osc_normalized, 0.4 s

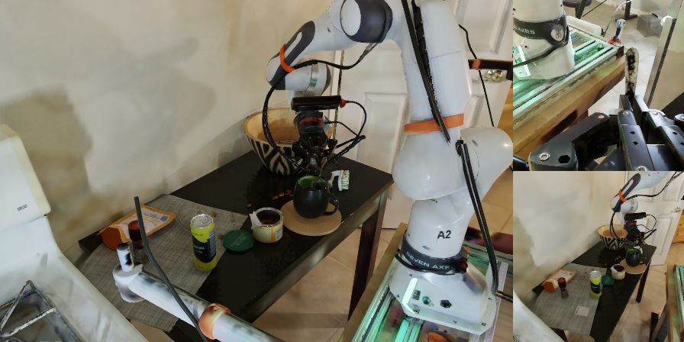R 328 -122 197, -61 70 -37, 76 65 -1, 8. Camera -83 789 778, 48 -71 -52, -83 -56 -1

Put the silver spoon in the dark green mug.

[0.024, -0.026, -0.121, 0.000, 0.000, 0.000, 1.00]
